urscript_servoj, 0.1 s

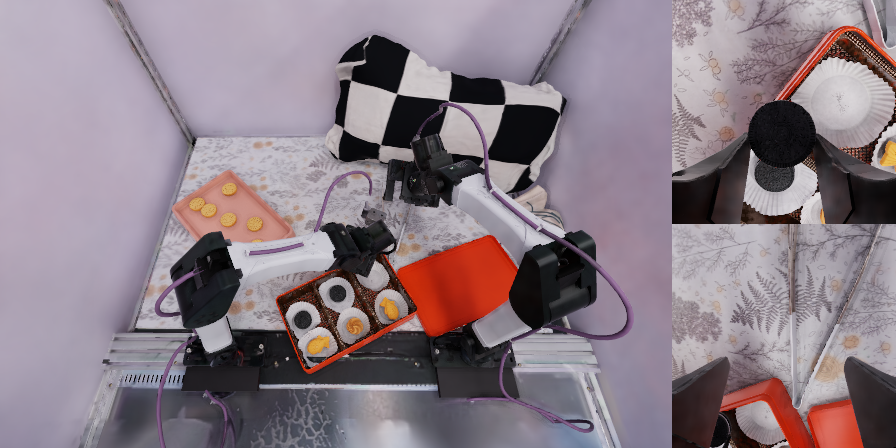R joints 21 91 73 -36 0 26, 364 -148 164, 56 21 -80, 0 -97 -25, 89. L joints -63 103 73 -38 -20 -34, 214 -22 90, 49 -17 -86, -42 -91 -7, 45. Camera -122 12 857, 51 2 -86, 1 -100 -2
servoj([0.3659, 1.5924, 1.2764, -0.6197, 0.0042, 0.4452]) # right
rq_move(0) # right
servoj([-1.1050, 1.7954, 1.2807, -0.6578, -0.3504, -0.5849]) # left
rq_move(126) # left

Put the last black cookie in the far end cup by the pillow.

servoj([-1.1295, 1.8110, 1.3560, -0.7233, -0.3602, -0.6075]) # left
rq_move(172) # left
